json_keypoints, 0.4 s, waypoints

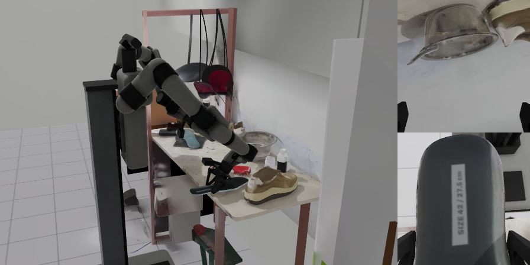R 266 -213 18, -60 4 -80, 6 100 0, 71. L 350 56 208, 84 11 -52, 1 97 22, 89. Camera -363 -1632 837, 35 87 -34, 93 -37 0
{"right": {"points": [337.9, -217.6, 113.5, 262.7, -257.8, 17.6, 268.5, -167.3, 18.1]}, "left": {"points": [248.6, 42.9, 270.8, 350.6, 109.0, 219.9, 349.2, 3.0, 195.8]}}

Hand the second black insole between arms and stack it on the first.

{"right": {"points": [337.6, -218.4, 123.1, 262.5, -255.7, 27.3, 268.2, -170.7, 27.6]}, "left": {"points": [248.6, 42.8, 270.9, 350.5, 109.3, 220.0, 349.2, 2.4, 195.7]}}
